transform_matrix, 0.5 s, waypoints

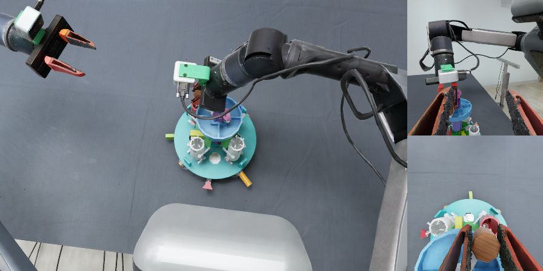R 447 65 284, -3 51 -86, 100 1 -2, 21. L 441 266 423, -31 -94 13, -95 31 1, 46. Camera 159 23 1027, 26 3 -96, 10 -99 0
right matrix: 0.002 1.000 -0.026 0.447 0.862 0.011 0.507 0.065 0.507 -0.023 -0.861 0.284; gripper: 0.021
left matrix: 0.050 -0.950 -0.309 0.441 0.123 0.313 -0.942 0.266 0.991 0.009 0.132 0.423; gripper: 0.046

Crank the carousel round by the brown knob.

right matrix: 0.008 1.000 0.007 0.473 0.863 -0.011 0.505 0.030 0.505 0.001 -0.863 0.284; gripper: 0.010
left matrix: 0.050 -0.950 -0.310 0.441 0.123 0.314 -0.942 0.266 0.991 0.009 0.132 0.423; gripper: 0.047
